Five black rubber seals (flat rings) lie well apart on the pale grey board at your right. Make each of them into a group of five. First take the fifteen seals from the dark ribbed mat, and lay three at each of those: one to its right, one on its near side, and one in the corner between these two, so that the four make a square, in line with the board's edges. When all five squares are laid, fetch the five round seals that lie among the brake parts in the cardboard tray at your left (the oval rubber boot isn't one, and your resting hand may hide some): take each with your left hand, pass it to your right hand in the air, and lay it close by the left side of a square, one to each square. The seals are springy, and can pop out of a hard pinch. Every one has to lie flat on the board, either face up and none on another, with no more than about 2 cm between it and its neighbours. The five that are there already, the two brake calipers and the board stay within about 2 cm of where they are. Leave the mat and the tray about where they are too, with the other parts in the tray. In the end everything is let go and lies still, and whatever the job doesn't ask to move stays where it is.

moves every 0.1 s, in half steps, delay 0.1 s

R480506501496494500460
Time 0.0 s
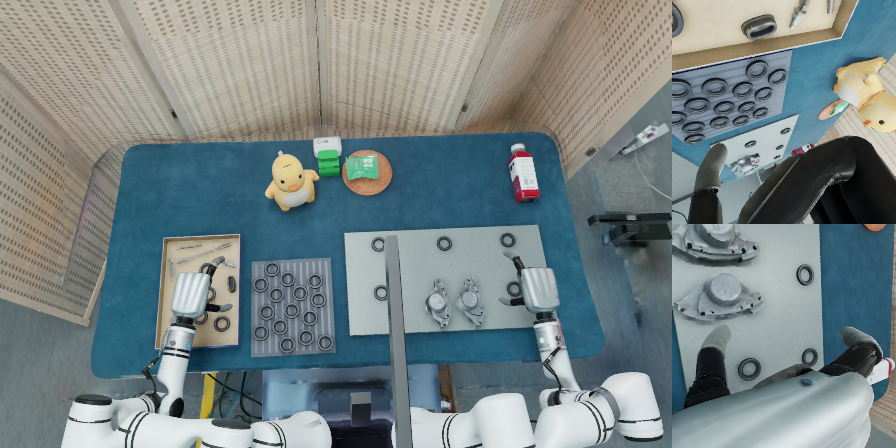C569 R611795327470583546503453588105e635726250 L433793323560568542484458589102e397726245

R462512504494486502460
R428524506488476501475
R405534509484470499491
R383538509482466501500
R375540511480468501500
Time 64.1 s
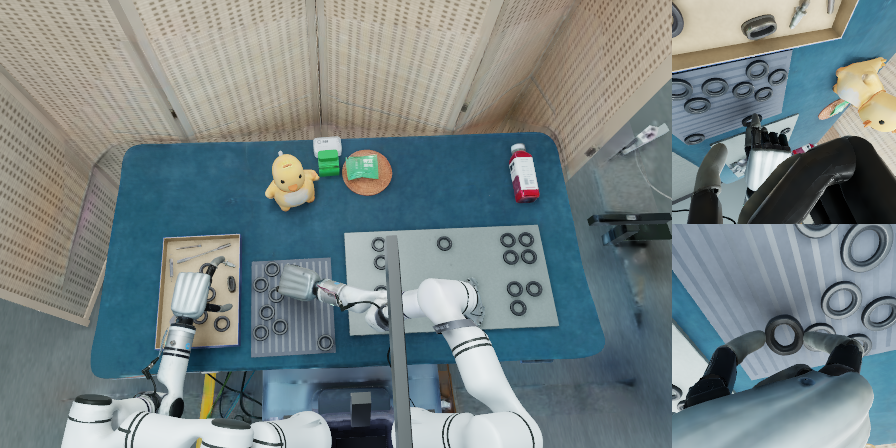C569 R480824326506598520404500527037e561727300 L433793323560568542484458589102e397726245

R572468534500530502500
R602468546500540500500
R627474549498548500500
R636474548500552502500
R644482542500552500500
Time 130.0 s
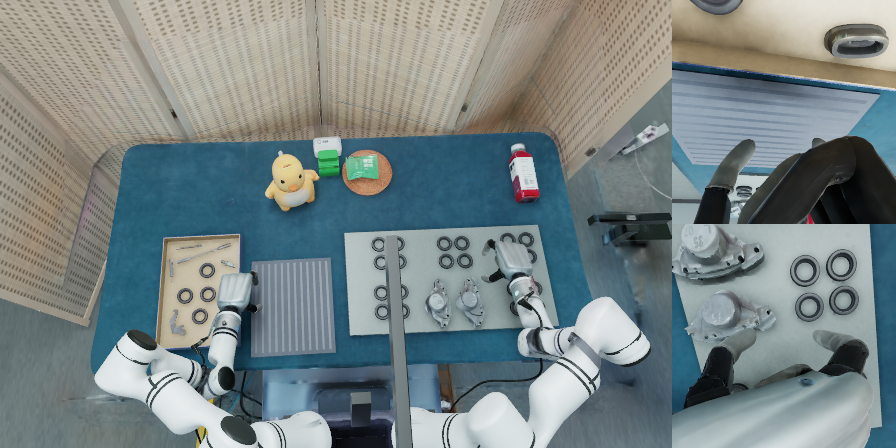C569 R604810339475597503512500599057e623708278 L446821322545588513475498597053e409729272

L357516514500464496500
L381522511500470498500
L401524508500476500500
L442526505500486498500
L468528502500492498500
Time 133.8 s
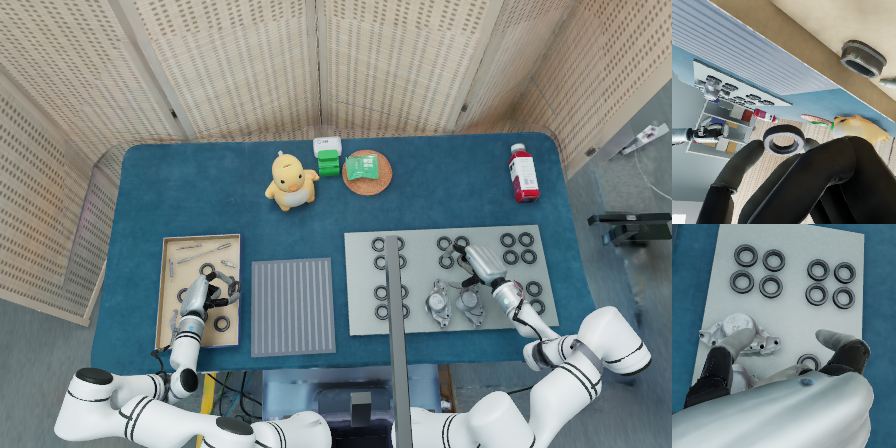C569 R575801333442581499483489598062e625715276 L440808322584538539447535578036e399720254

R373466475516462539500 L631466483499482418500
R371466473516462541500 L637466486497484418500
R371468473514462541500 L643466486495486418500
R369468473514462541500 L645466486495486418500
R373470473514464537500 L643466486494490422500
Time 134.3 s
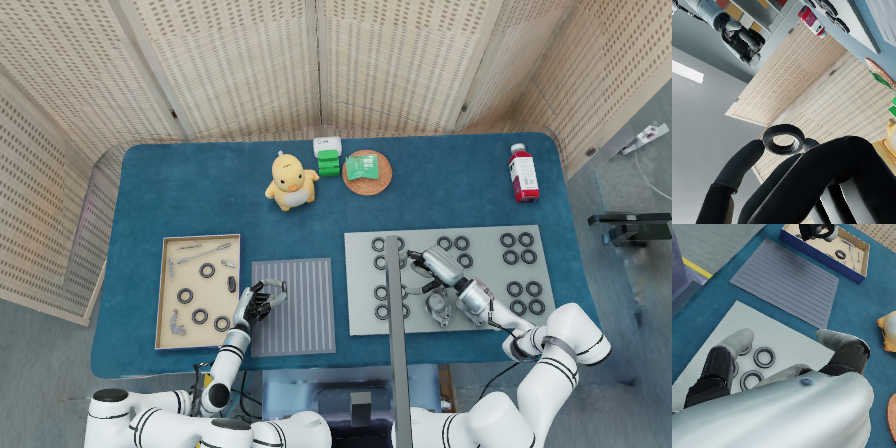C569 R540791326417553481458465584062e615734281 L477798319577469555480570568036e403742246

R379474473514466535500e427584514 L637466488496492428500
R401480476510474529500e432574506 L615472490497496444500
R419488479509480523500 L599476494499498454500
R443494487505486514500 L564484498500498472500
R459500488504492506500 L546488499501500484500
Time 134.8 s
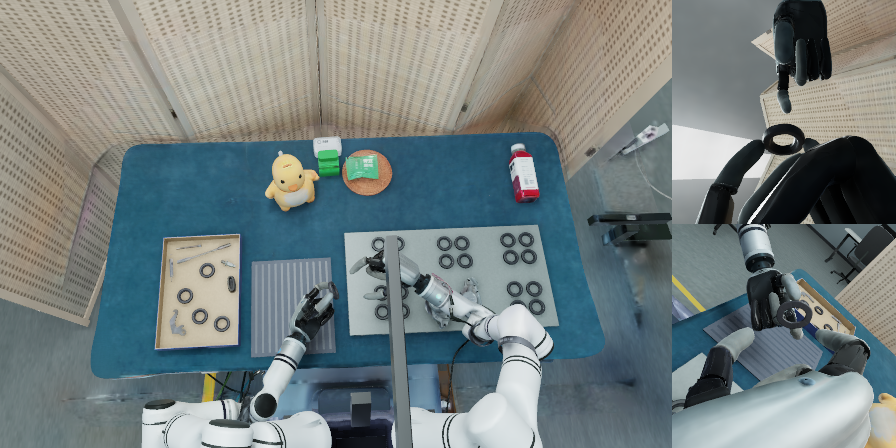C569 R516787321413535466452448570062e600750284 L504791317552438559513574566036e416762243

R482500495 L518496501500498494500
R494500498 L506498502
hold
hold
hold
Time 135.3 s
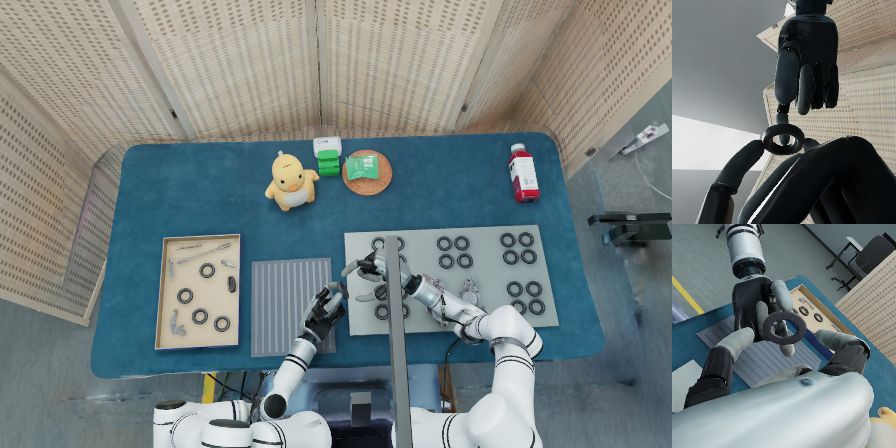C569 R514787320413535465451447569062e597752284 L507790317550437559514574566035e420765243

R488504495
R477510489
R475512489
R478510493
R488506497500500500478
R494502500500500500478
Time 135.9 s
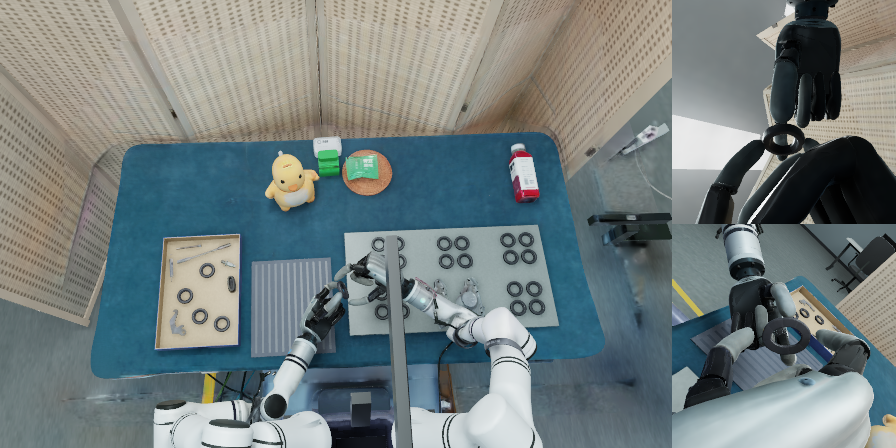C569 R509790318413534465451447569056e595754284 L507790317550437559514573566035e420766243

R496502500500500500484
R496502500500500500493
L500500498500500498528
R498502500 L500500498500502500528
L500500498500502500513e497496512
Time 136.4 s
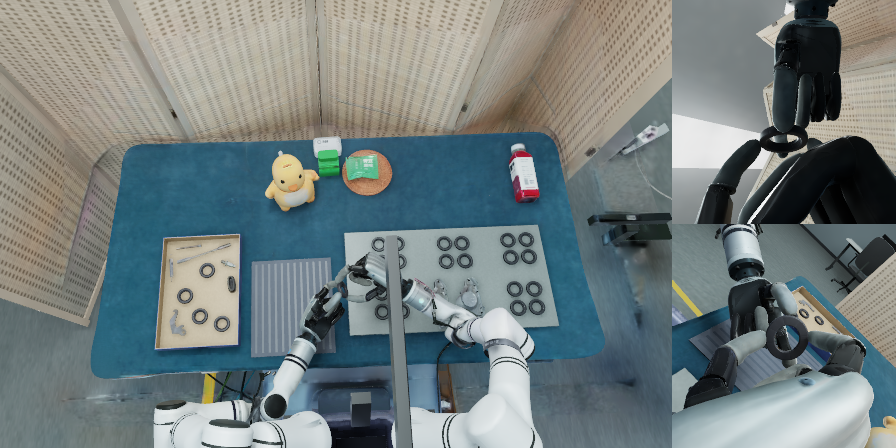C569 R509790318413534465451447569036e594754284 L506790317550437559514573566052e420765243

L498500498500500500505
R510496503 L494504498
R518492505 L490504497
R533486512 L480510493
R541482512 L472516490
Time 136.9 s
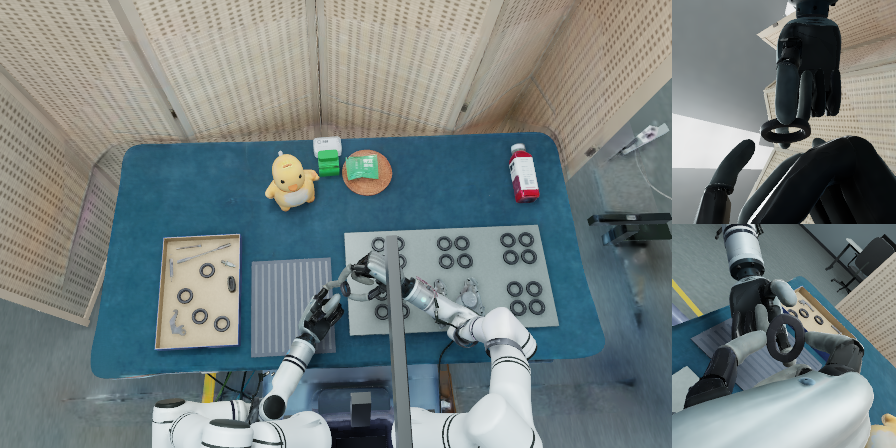C569 R511789319413534465451447569036e595754284 L505791316550437559514573566054e419765243

R528488510 L480512495
R510496501 L494504498
R500500498
hold
hold
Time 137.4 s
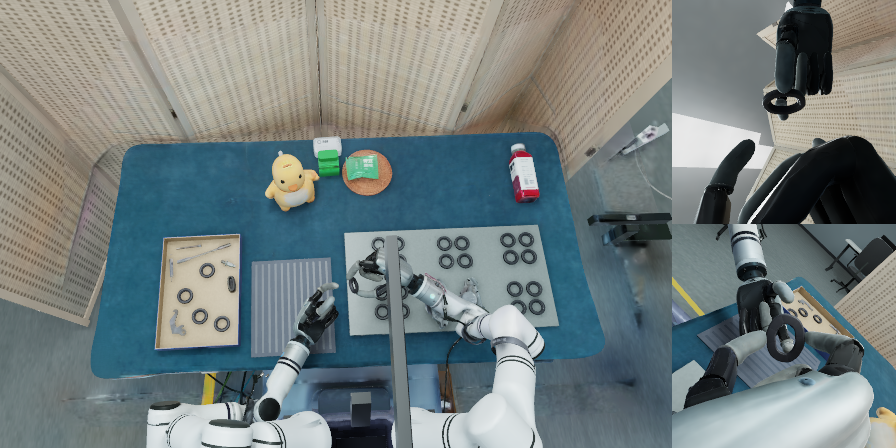C569 R515786320413534465451447569036e600749284 L502793315550437559514573566054e415761244

R524502507498506494500 L480506505501504512500
R545504515497510488500 L457512512503506522500
R584512533493522478500 L423522524503510546500
R610522540492530467500 L404526531504516564500
R632530548488536461500 L384526531506516574500
R637532550486538459500 L384528525506518578500
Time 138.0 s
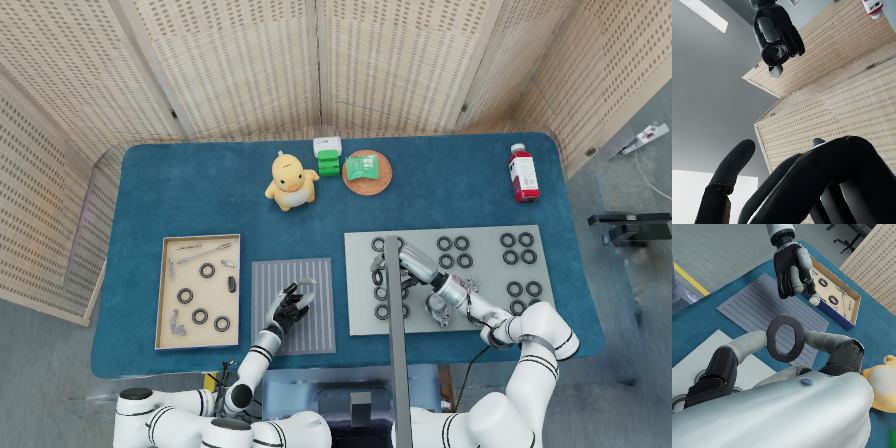C569 R537791328417552480456461581036e613737282 L483798320580466549488571569054e405745250

R637536550486540457500 L383530513505518580500
R636538548486540457500 L386532504505518580500
R636540546486540459500 L388534494505518580500
R636542548486540459500 L391534486507518581500
R632546546486538459500 L391536472508518579500
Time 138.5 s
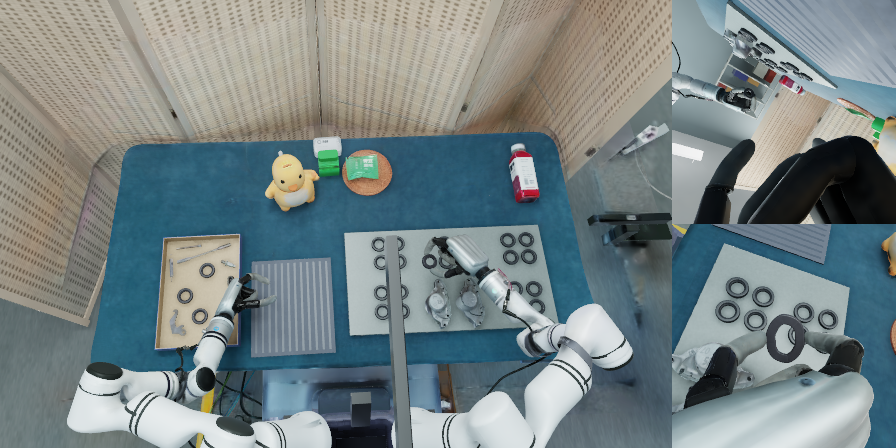C569 R572801341440580499478485596036e623719278 L455808320590531532457544579054e400723258

R630546547486538459500 L392540464508516579500
R626548547488538459500 L396548454506516576500
R622552547488538461500 L405554447506516574500
R614562543488538465500 L425558448505512558500
R606570540488536467500 L444556457506508542500
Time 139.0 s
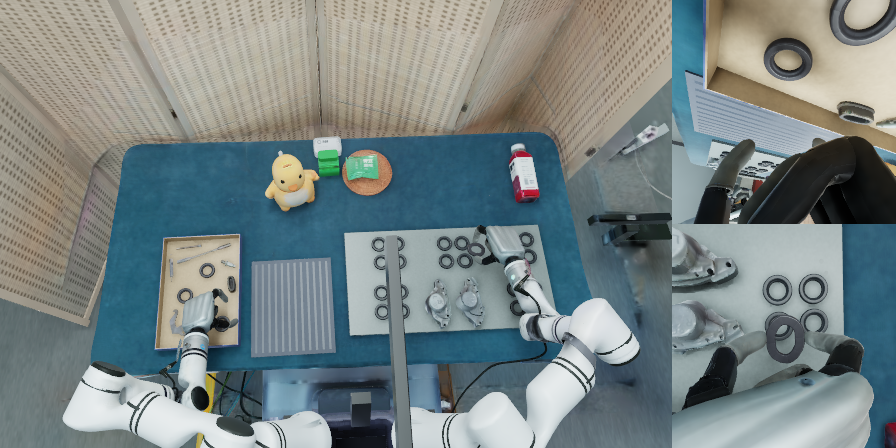C569 R606815353476597505509497600036e621716280 L429821308554581523452507588054e400725257

R577572528491526475500 L469546476503506526500
R551570523495518484500 L489536489501502510500
R524560509496508492500 L496518498
R504544502 L498506498
R500526498500500500526
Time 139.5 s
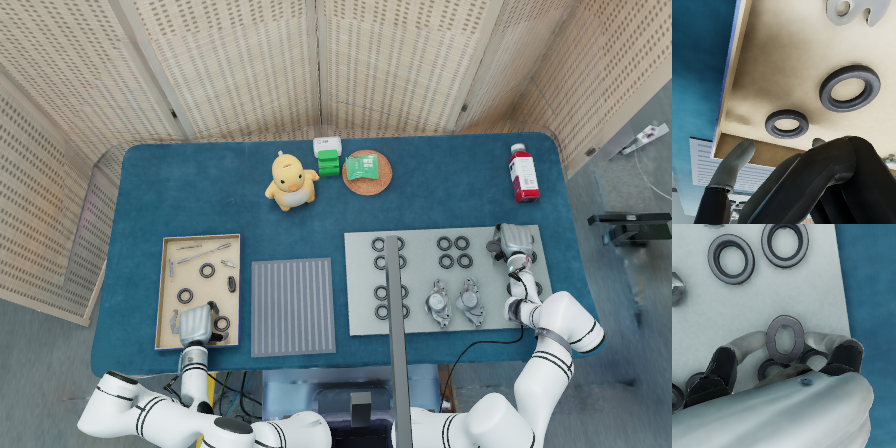C569 R618829358490599503522500597036e615727286 L425829304545587522455501589054e402735255

R500516496498500500526
R500506498500500500513
R500502500500500500505
hold
hold
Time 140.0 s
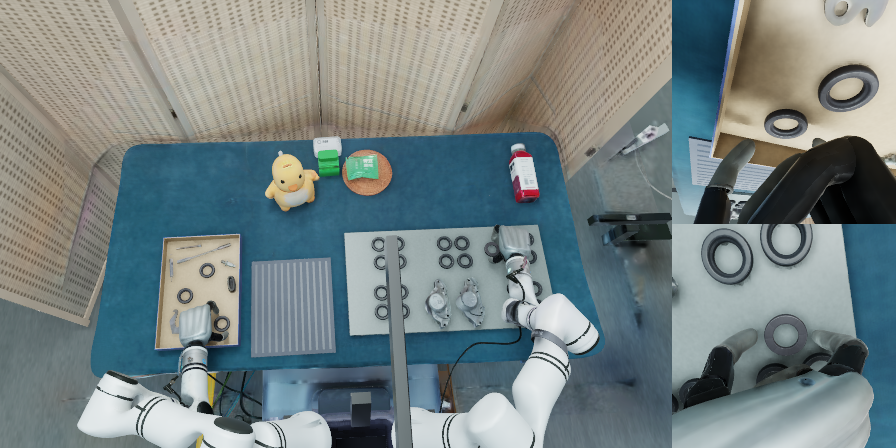C569 R618832358490599502522500597055e614728285 L425829304545586523454500589054e402735255

hold
R500488500 L500512500
R500476500 L500522500
R502462502 L502522498
R502456502 L502518498
R502458502 L500512498500500500488
R504460502 L500508498500500500488
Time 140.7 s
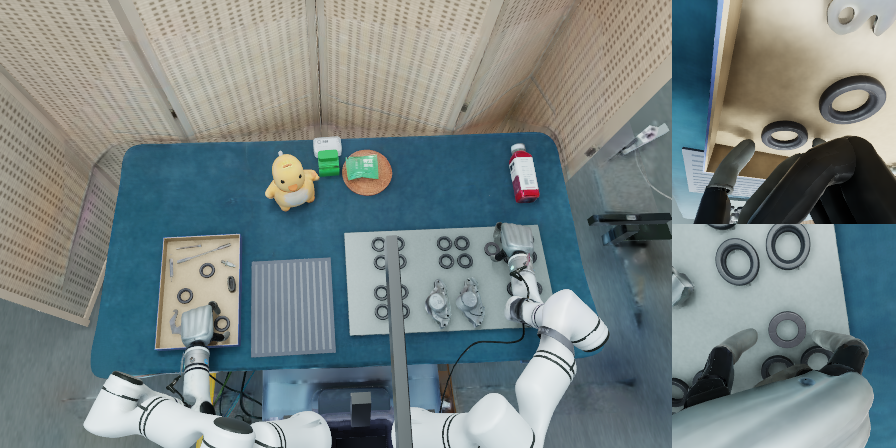C569 R618824357489599502522500597055e615722286 L425833304545586523455500589054e403738255

R504470500 L500504498500500500488
R502478502 L500504498498500500492
R502490500 L498504498498500500493
R502496502 L498504498498500500495
L498496498
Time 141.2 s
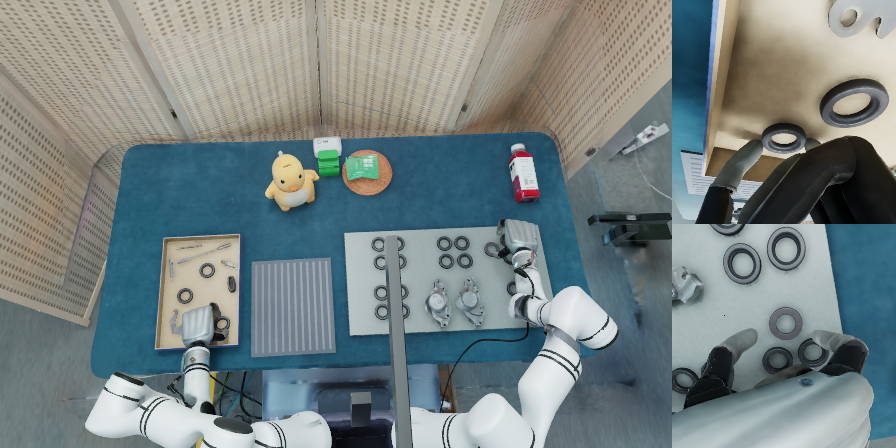C569 R618820357490599502522500597055e616717286 L425834304545586523455500589036e403737255

L500488498
L498446498
L498406500
L494434504
L494480502
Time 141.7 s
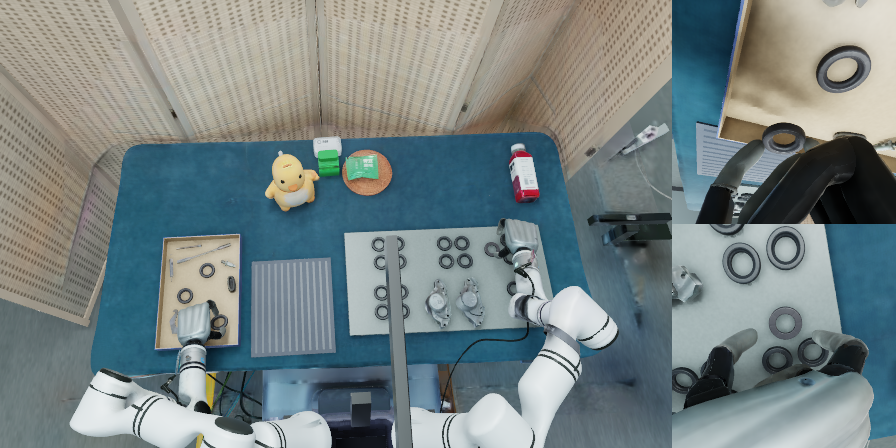C569 R618820358490599502522500597055e616717286 L425821305545586523455500589036e400729256

hold
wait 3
R486484493502496504510 L512484499498500492500
R473468488504492508510 L524470501499502482500
R439456479507482520506 L550458509496504464500
R410450469508474531500 L572456510493504448500
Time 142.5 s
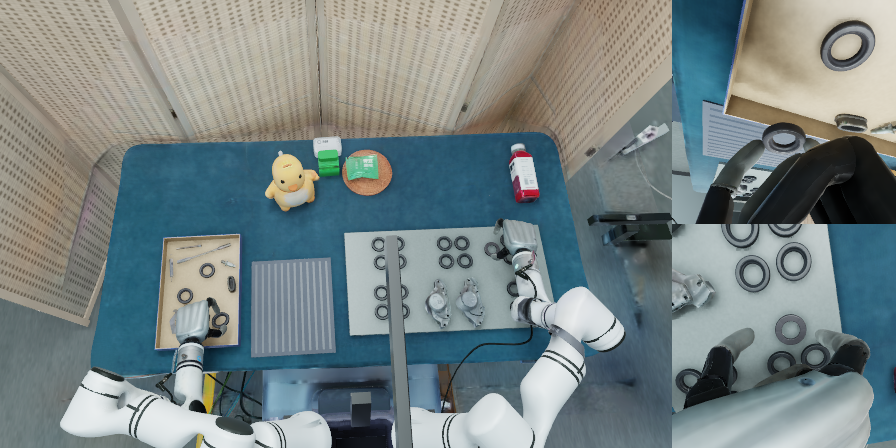C569 R611814355481598504516499599061e619714283 L431816305558579521455509589036e399722256

R392450458510466535500 L591456515490504435500
R384450457512462539500 L599460514486502431500
R378456453512462539500 L599464516484500433500
R376460453514462537500 L599468516482496431500
R372462453514462541500 L599470514482490431500
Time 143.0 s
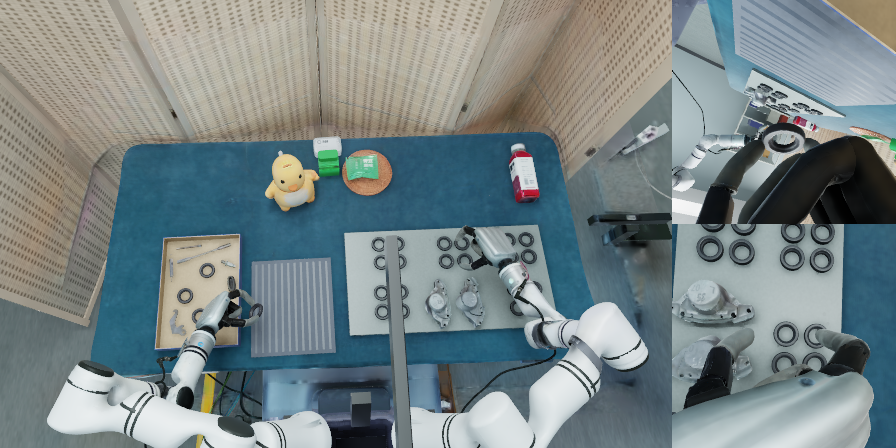C569 R581802344447585501486490598061e624714277 L456805309594528518471546584036e400716258

R372464453512462541500 L603472512482488433500
R372466453512462539500 L605474512484482433500
R370468453514462541500 L605474514484478433500
R366468452514462541500 L603474514484474429500
R366468452514462541500 L601472516486472431500
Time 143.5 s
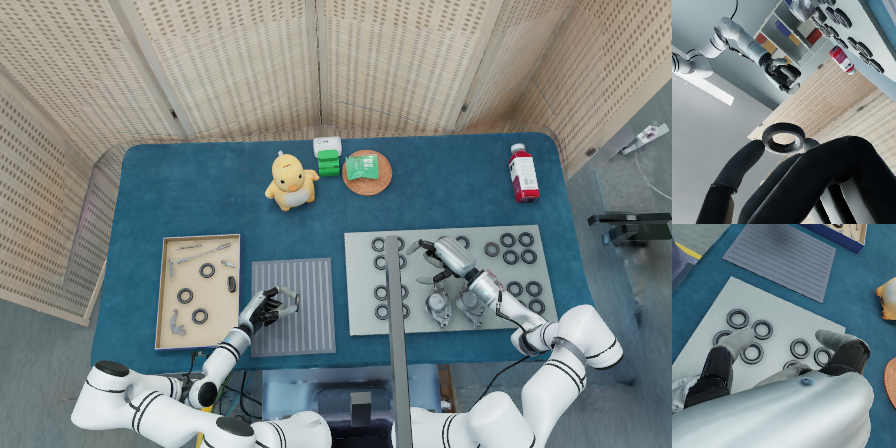C569 R548793332422561486461470587061e618729279 L482797313589472536494570571036e403732257

R368468454512464541500 L597474514490470435500
R374474455512466537500 L593474515491468439500
R392480462510472531500 L573480512493474452500
R410486469509478525500 L559482511496478464500
R439492479505488516500 L537486510499484478500
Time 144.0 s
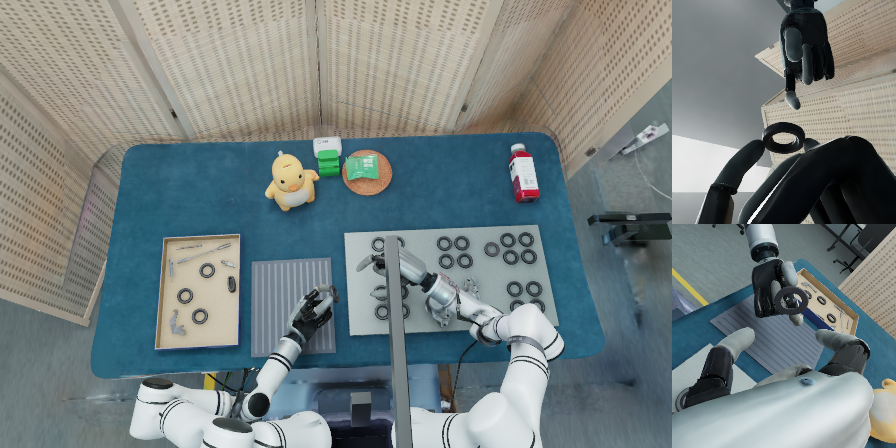C569 R521788323413539469452451573061e605747284 L502792315559441555512574566036e414757253

R459498484503494510500 L528490508499492486500
R480498493 L510496507500496494500
R490498497 L502498502
hold
hold
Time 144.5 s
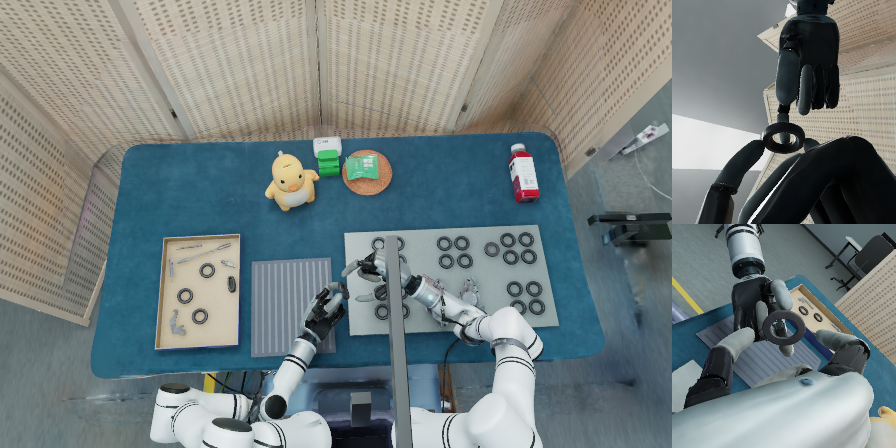C569 R514788320413535466451447570061e598753283 L507791317551437559515573566036e420763251

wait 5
R492504496
R483510489
R479512489
R478512493
R486508497500500498479
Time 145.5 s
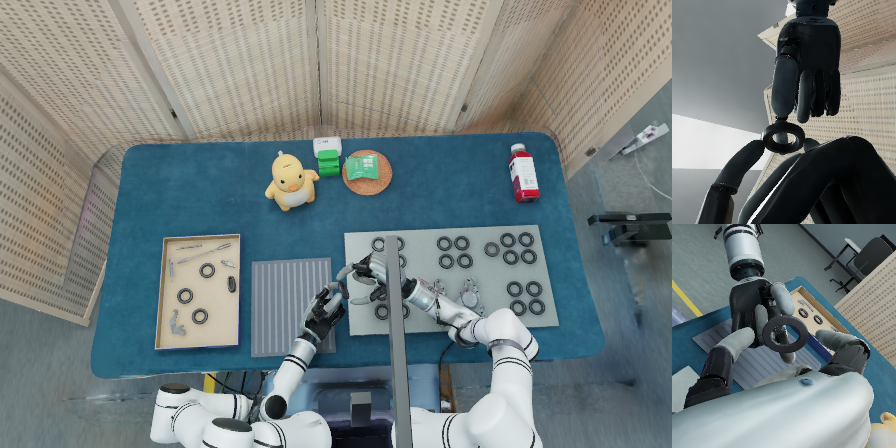C569 R511789318412534466452447570061e596754283 L506790317550437559515573566036e420764251

R494504498500500498479
R498502500500500500484
R500502500500500500493
R500502502500500500495 L502502500500500500528
R500502502 L502502500500500500528
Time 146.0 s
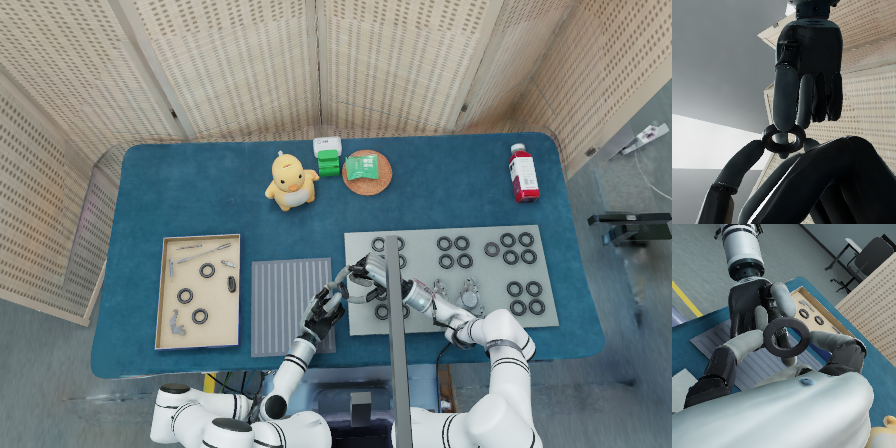C569 R509790318413534465452447570041e595755283 L506791317550437559514573567043e420764251

L500500498500500500513
R500500500
R510496503 L494502498
R518492505 L490504497
R533486510 L480510495
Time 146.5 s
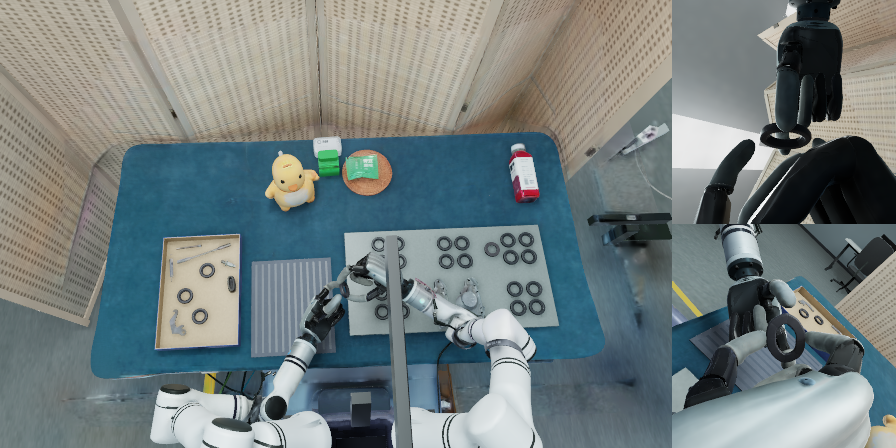C569 R511789319413534466452447570037e596754283 L506791316550436559515573567054e420763250

R541482512 L472514492
R528488510 L480512495
R508498500 L492506500
R500502496
hold
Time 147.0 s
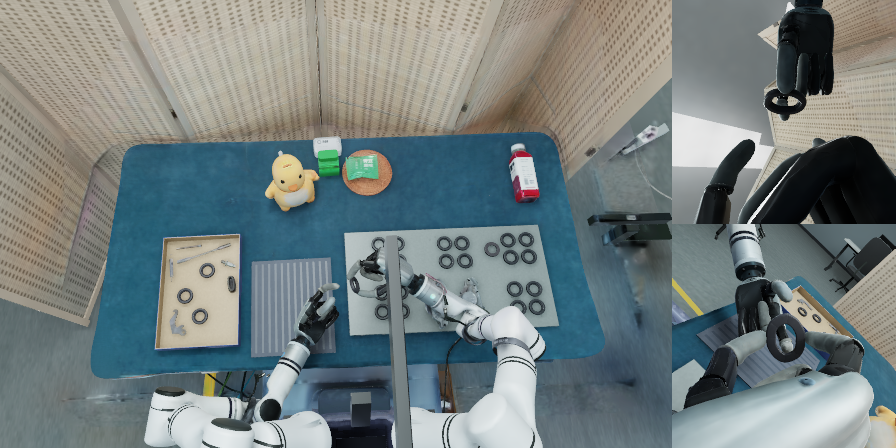C569 R516786320413534466452447570037e600750283 L502793315550437559514573567054e417761250

hold
R522502501498504494500 L476506503499502510500
R544500502497510488500 L456512503499504522500
R586506507491522477500 L415520509500508544500
R612514506488532467500 L391524512500512562500
R634522506486540461500 L365530516502514576500
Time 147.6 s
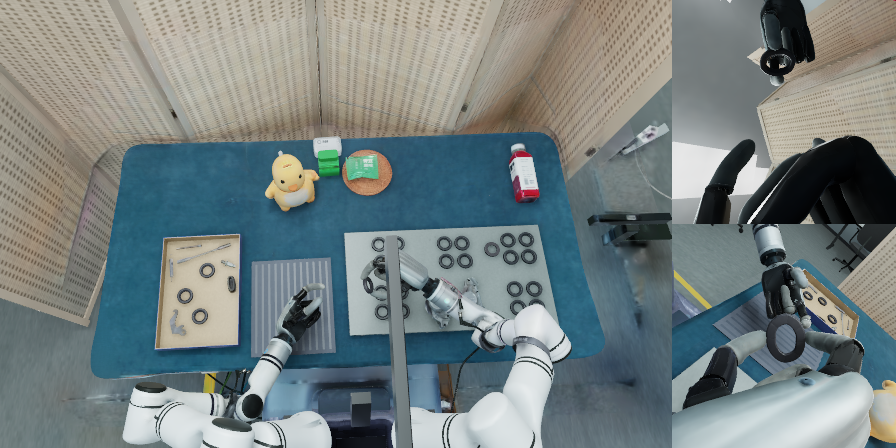C569 R527788320414544474454455576037e610742282 L491796316567450556500575566054e410751252

R640526502484542459500 L363530512499516580500
R644532500482542457500 L359532508499516582500
R644534500482544457500 L364532502499516582500
R642538500482544457500 L364534494499514582500
R638540500482544457500 L366534492501514580500
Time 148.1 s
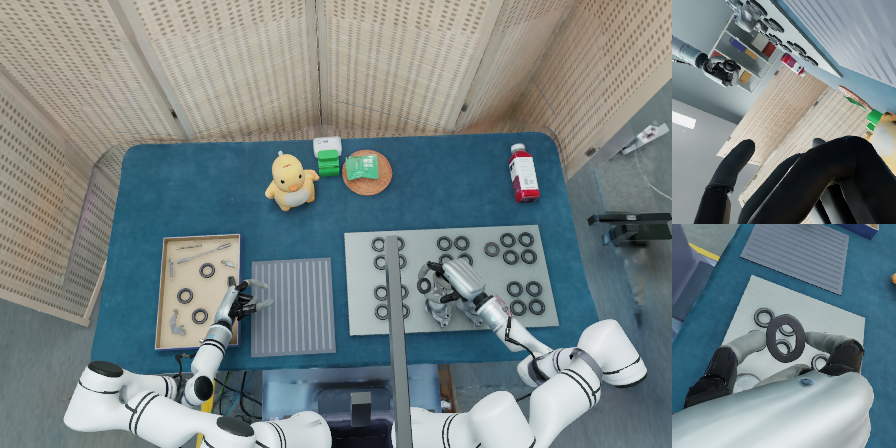C569 R566797321435576498476482596037e629719269 L453806318589519541456554571054e400721259

R636544500484544457500 L369538487501514580500
R634548498484544459500 L367542482501514582500
R630556497484542461500 L373548477502512578500
R626560497486542463500 L381554473502512574500
R614570498488540465500 L409558475501510558500
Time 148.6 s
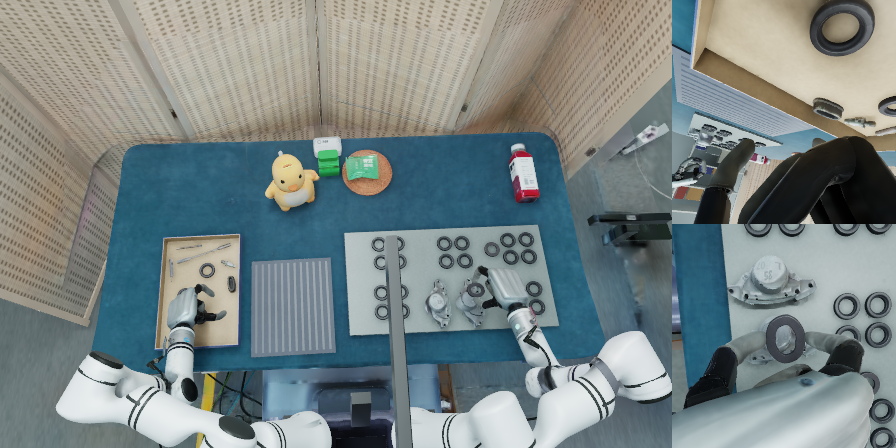C569 R602810321471596505510497599037e631714265 L419818312557576530441513580054e401719261

R602578500488536469500 L431558478502508542500
R568578502493524480500 L465550486501504524500
R542576502497516486500 L484540491499502512500
R516560499498508494500 L496520498
R504542500 L498506498
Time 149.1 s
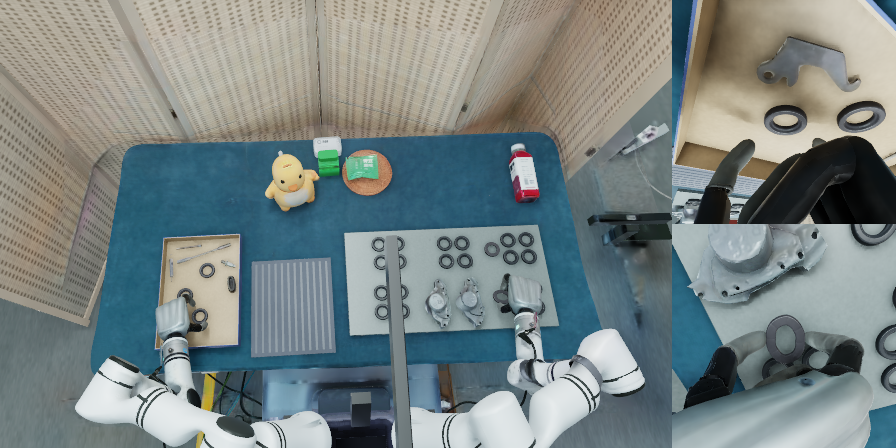C569 R618829321490599503529500596037e629727267 L409829309541587528443500582054e403730261

R500522502500500500527
R498512500500500500527
R500506500500500500512e502504492
hold
hold
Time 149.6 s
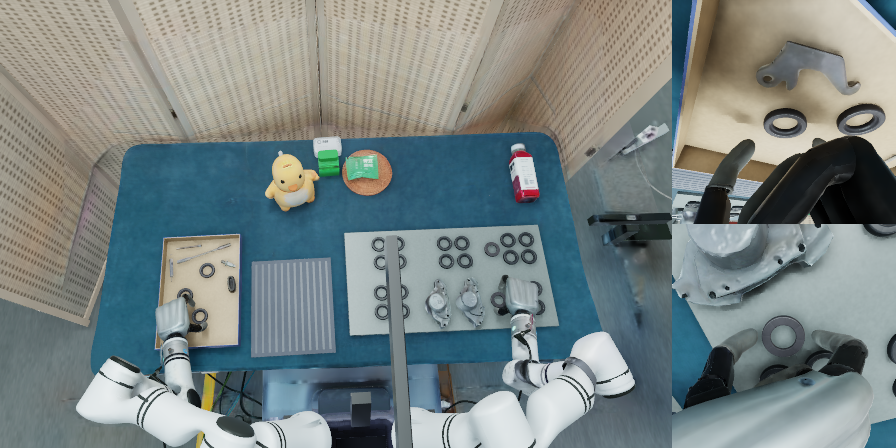C569 R618832321490599503530500596054e628731266 L409829309541587529443500582054e403731261

hold
hold
R500488500 L500512500
R500476500 L500524500
R502462502 L500524498
R502456504 L502518500
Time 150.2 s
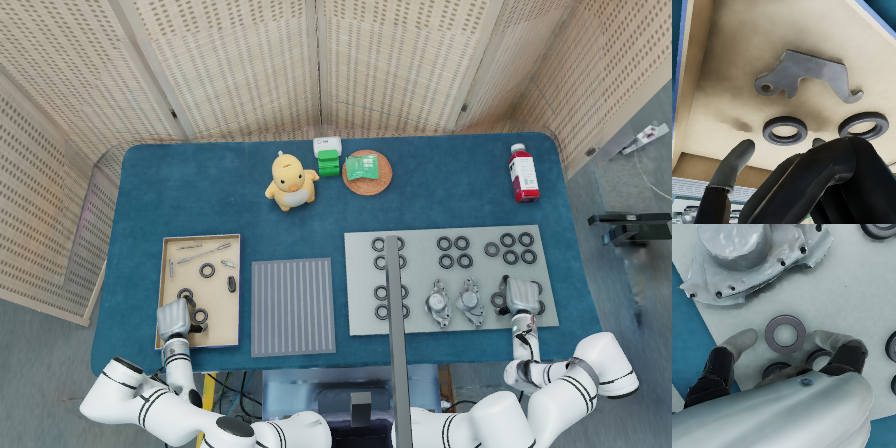C569 R618828320490599503529500596054e629727266 L409832309540587528443500582054e403733261

R502456504 L502510500500500498488
R504460502 L502506500500500498488
R504472502 L500504500500500500488
R504480502 L502504502500500500492
R502490502 L502502500500500500493
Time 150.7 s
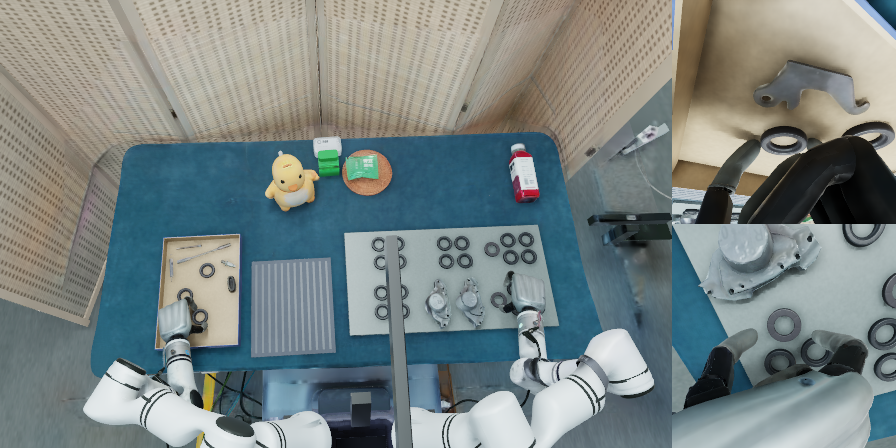C569 R618821321490599503529500596054e630721266 L409834309541587529443500582042e404735260

R502496502 L500502500500500498495
L500494500
L500486500
L500444502
L500406504
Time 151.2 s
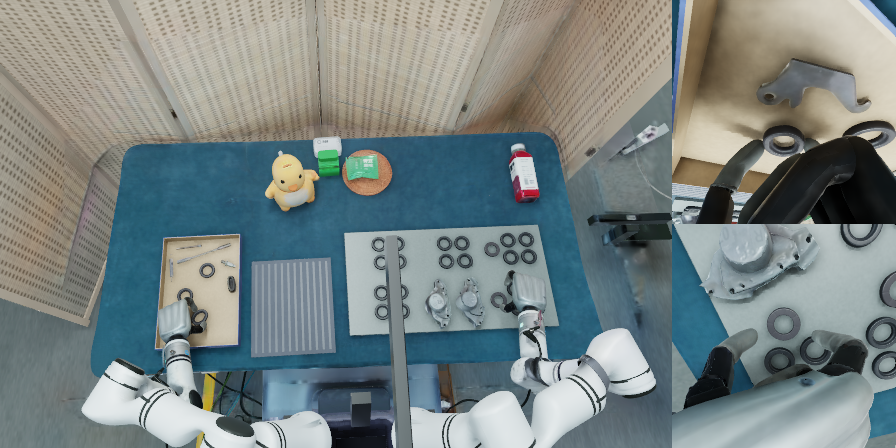C569 R618820321490599503529500596054e630720266 L410831309542586528443501582036e403733260

L496430506
L496476502
hold
hold
hold
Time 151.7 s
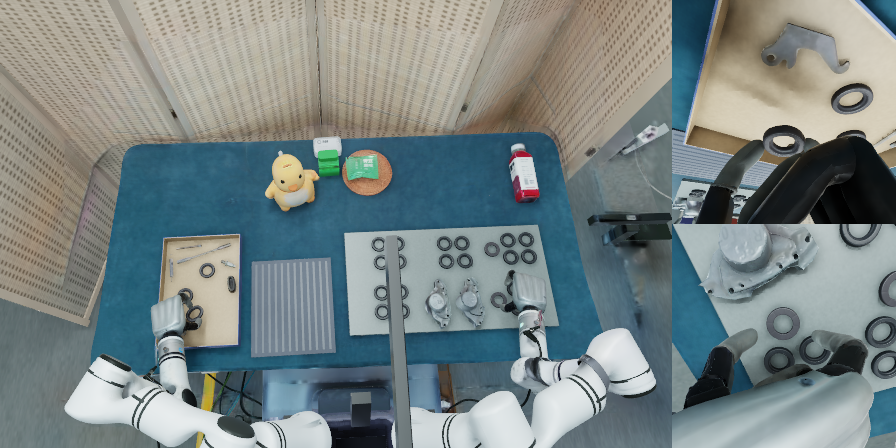C569 R618820321490599503530500596054e631718266 L409821309541587529443500582036e402722261

R486484499502496504511 L514486507500498494500
R472468500504492508511 L525472515501496486500
R440458501507480520506 L554460533500494466500
R414454499508472531500 L576458542499490450500
R394454494510464535500 L597458548499488440500
R382454495512460537500 L610460546500488434500
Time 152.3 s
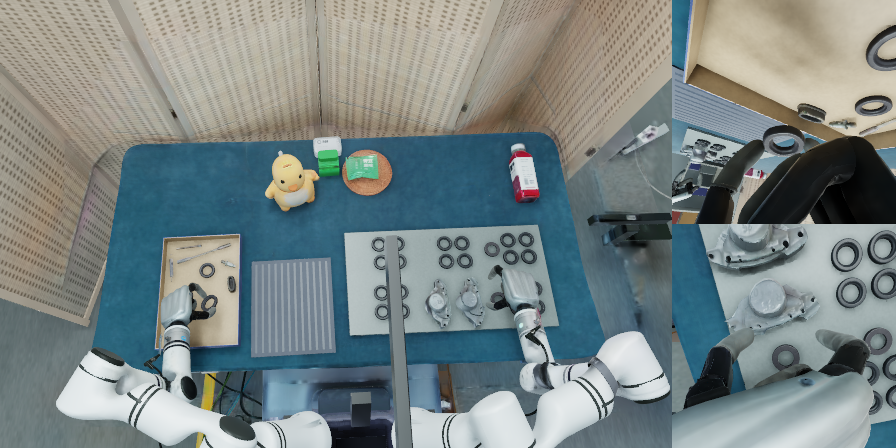C569 R603810322471595506514498599062e632714264 L422813316563571532440518578036e402715263

R378460495512458537500 L618462541500488428500
R378462497512458537500 L622464533500488428500
R374464497514458539500 L625468521498488428500
R370464499516458539500 L629468513498488424500
R368466499516458539500 L630470503498488424500
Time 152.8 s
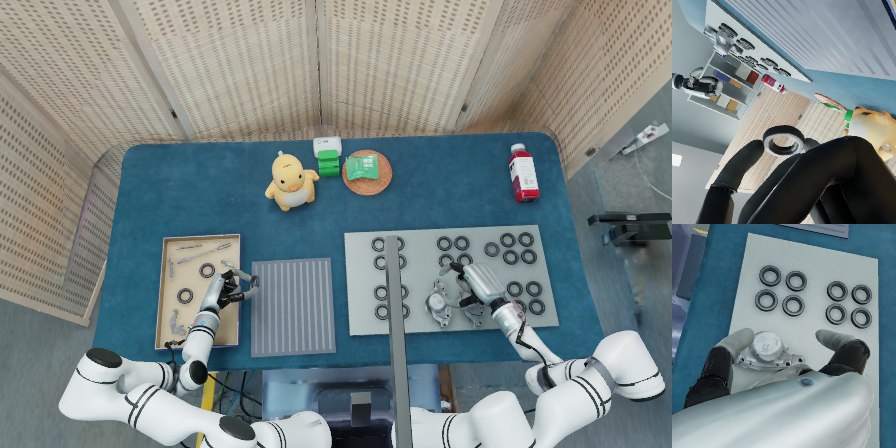C569 R568798321435576498478484596062e629719267 L456802325589512544458558570036e402720261

R366466498514458541500 L630472497500486426500
R366470498514458541500 L631472487500486426500
R366470496516460541500 L631470481500486426500
R370474495516462537500 L622472475500486432500
R374476495514464535500 L616474471500488438500
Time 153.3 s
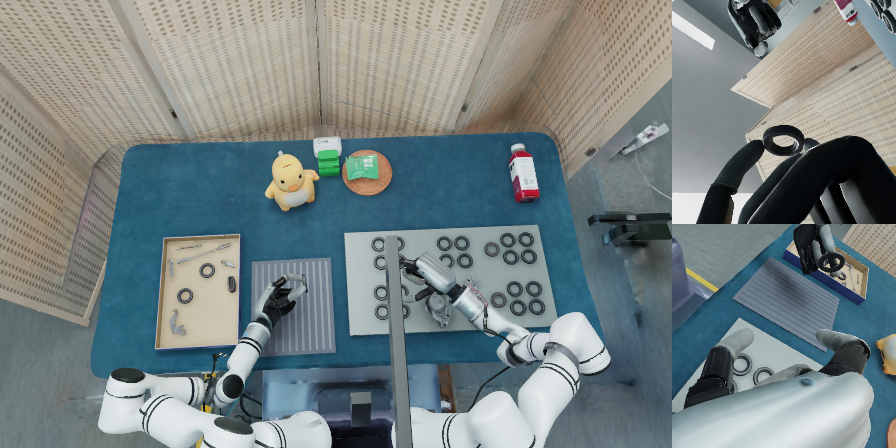C569 R534790321415549478457460581062e617737278 L489795321571457555495575566036e407745255

R394482494510470529500 L594480475501490450500
R412490491509476523500 L577482478500492460500e560578463
R440498493505486514500 L551488487501494476500
R458502492504492508500 L535490492501496486500
R480500495 L514496499500498494500
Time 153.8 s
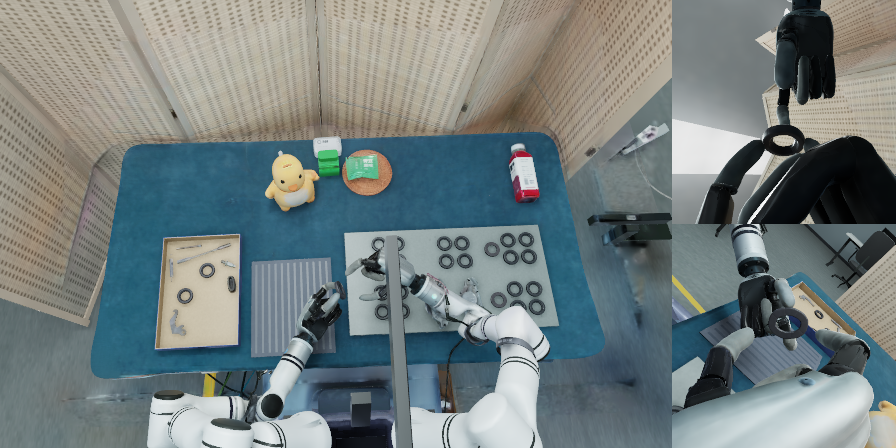C569 R516787321413535466451448570062e600751283 L506791317552438558513574566036e419763247

R492500496 L504498500
hold
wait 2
R488506493
R477512487
R475512489
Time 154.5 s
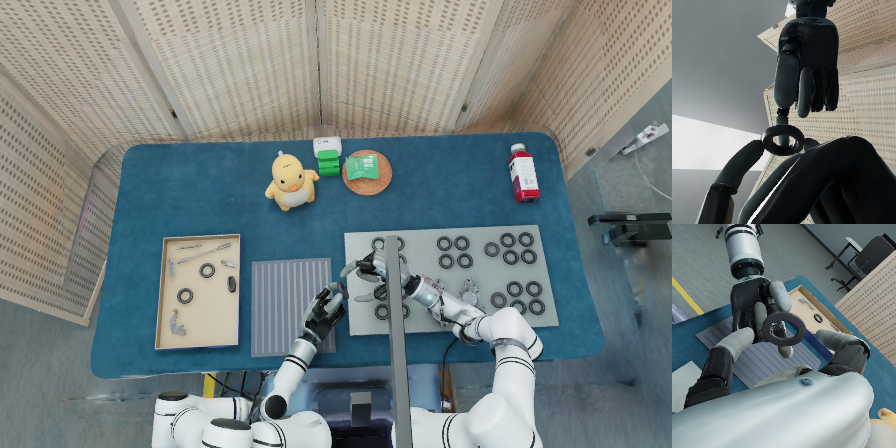C569 R512788319413535465451447569062e597753283 L507791317550437559514573566036e420765247

R478510493
R488506497500500500478
R494504498500500500478
R496502500500500500484
R496502500500500500494
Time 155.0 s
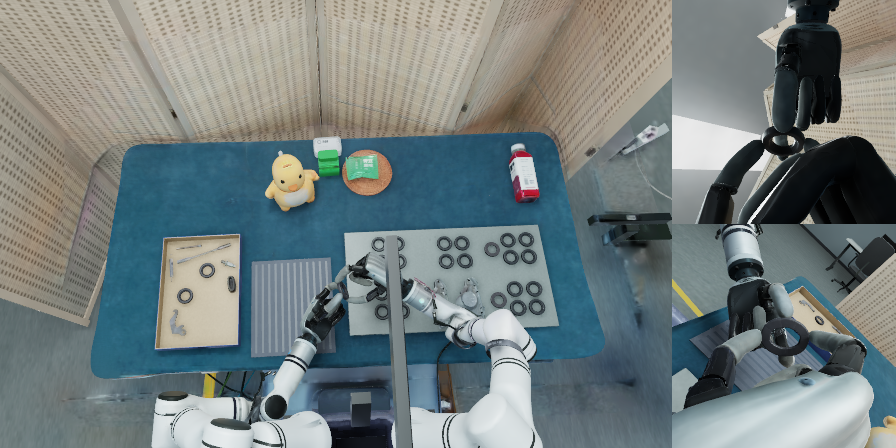C569 R509790318413534465451447569045e595755283 L507791317551437559514573567036e420765247

L500500500500500500528
R498502500 L500502498500500500528
L500502498500500500513
hold
R510496503 L494502498
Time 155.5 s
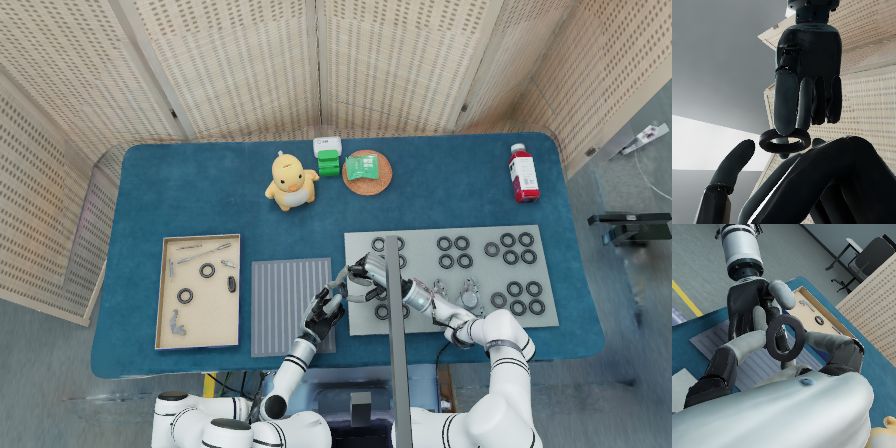C569 R509790318413534465451447569038e595755283 L507791317551437559514573567054e420764247

R518492505 L490504497
R533486510 L480510495
R541482512 L472516492
R528488510 L482512493
R510496503 L494504498
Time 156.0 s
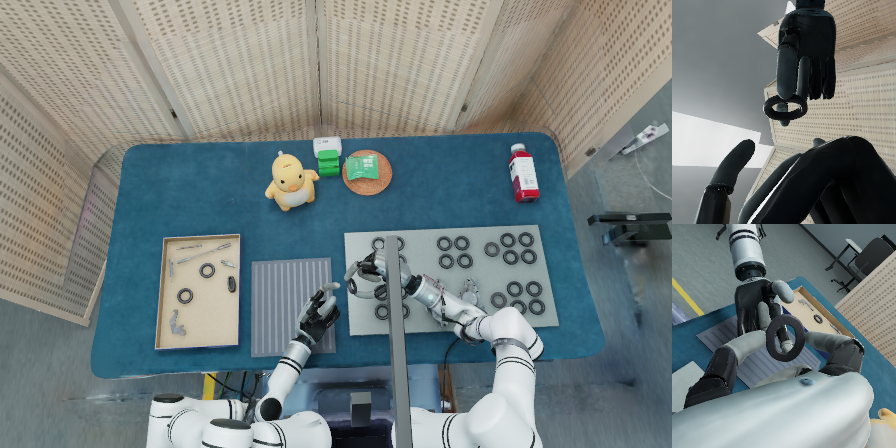C569 R515787320413535465451447569038e598752283 L502793315550437559514573566054e418763246

Le500498508
hold
hold
hold
hold
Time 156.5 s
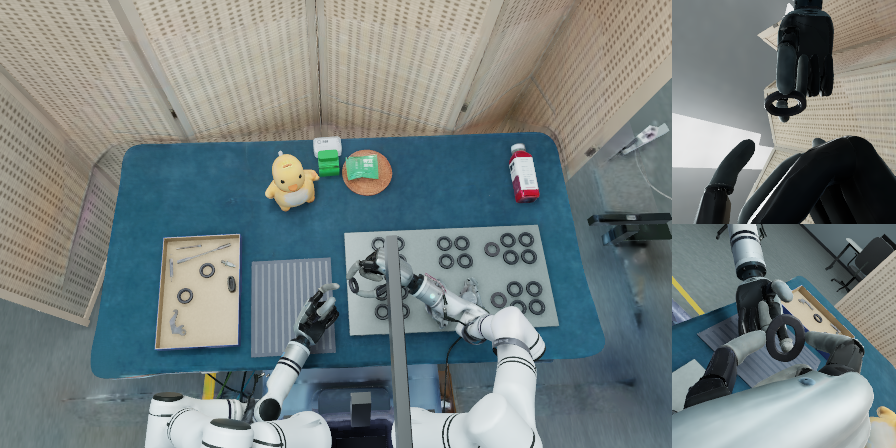C569 R515787320413534465451447569038e601749284 L502793315550437559514573567054e416760248

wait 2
R518502509500506492500 L480506507497500510500
R535504518499510484500 L459512514497502520500
R568518540496520468500 L422518534494504540500
R587534553497526454500 L399524546491506558500
R604546566495532444500 L377524557488504567500
R606552568495536440500 L371526557486506573500
